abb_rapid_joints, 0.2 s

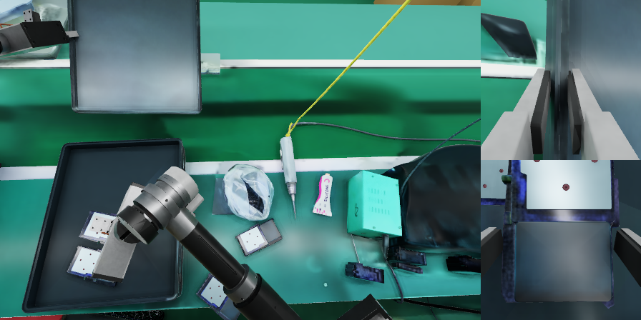R joints 152 -111 -125 -56 38 92 -27, 492 169 177, 12 44 -89, 97 -25 0, 64. L joints -157 -93 99 -27 -29 39 2, 967 325 287, 79 -32 -52, -16 -93 34, 9. Camera 403 -68 741, 41 -5 -91, -4 -100 4
T_ROB_R: MoveAbsJ [152.4,-111.1,-125.1,-55.7,37.7,91.6,-26.5], vmax, fine, tool0;
T_ROB_R: g_MoveTo 64.0;
T_ROB_L: MoveAbsJ [-157.4,-92.7,98.6,-27.3,-28.9,39.3,2.5], vmax, fine, tool0;
T_ROB_L: g_MoveTo 9.2;

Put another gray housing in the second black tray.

T_ROB_R: MoveAbsJ [152.4,-111.1,-125.1,-55.6,37.6,91.6,-26.5], vmax, fine, tool0;
T_ROB_R: g_MoveTo 23.6;
T_ROB_L: g_MoveTo 0.0;
